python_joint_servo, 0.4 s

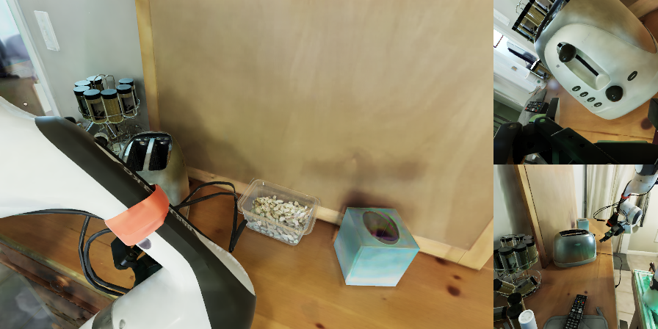R joints -34 19 -39 -132 60 75 75, 321 -245 112, 60 77 -22, 39 -52 -76, 88. Camera 93 -550 549, 73 34 -59, 46 -89 5
arm.servo_j([-0.598, 0.326, -0.676, -2.299, 1.045, 1.316, 1.313])
arm.gripper.move(0.088)

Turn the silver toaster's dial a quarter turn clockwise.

arm.servo_j([-0.595, 0.325, -0.676, -2.310, 1.048, 1.322, 1.309])
